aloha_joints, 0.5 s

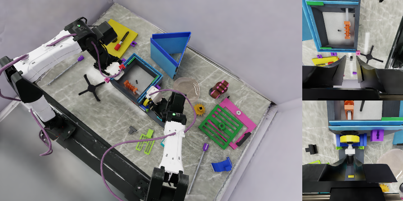R joints 23 110 73 -29 -37 -54, 357 -71 67, 7 68 -73, 100 -8 2, 22. L joints -12 110 105 -81 25 81, 355 187 175, -4 -43 -90, -100 8 0, 35. Camera 201 -149 883, 20 15 -97, 58 -81 0
[-0.216, 1.913, 1.827, -1.414, 0.440, 1.409, 0.40, 0.397, 1.918, 1.274, -0.501, -0.639, -0.949, 0.25]

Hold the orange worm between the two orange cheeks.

[-0.216, 1.913, 1.827, -1.414, 0.440, 1.409, 0.40, 0.414, 1.936, 1.303, -0.490, -0.672, -0.932, 0.07]
